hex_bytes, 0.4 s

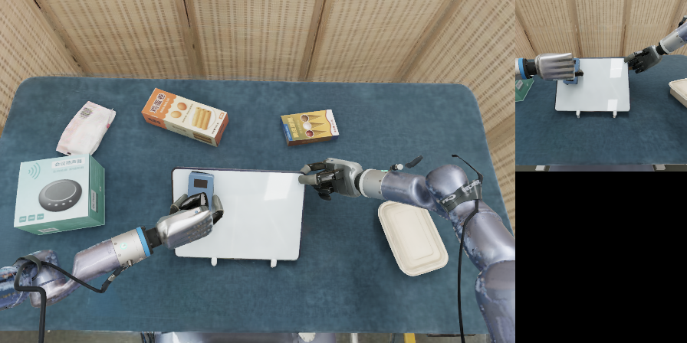R 111 696 261, -99 -9 11, 0 77 64, 5, tips -20 100 105, -40 110 134, -45 75 99, -54 73 77, -71 74 70. L -114 706 213, 2 65 76, 100 1 -3, 54, tips -1 91 123, 14 137 150, 23 79 88, 35 78 70, 53 83 64. Camera 847, 2 93 37, 100 -2 0

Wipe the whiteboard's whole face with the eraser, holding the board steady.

800800800800800800FFF8008008008008008008008008008008008008008008005AF7FD7958008008008D3800800800800800800800800800800800800800800800
